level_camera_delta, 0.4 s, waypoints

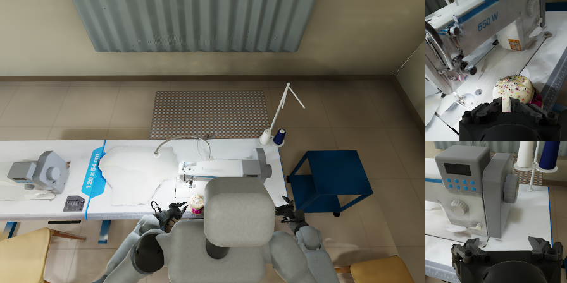R 356 1237 411, -23 62 75, 96 1 29, 89. L -117 1319 407, 57 59 58, 58 22 -79, 15. Camera 1414, 2 85 53, 100 -2 0

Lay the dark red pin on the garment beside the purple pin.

L527515510491472473500
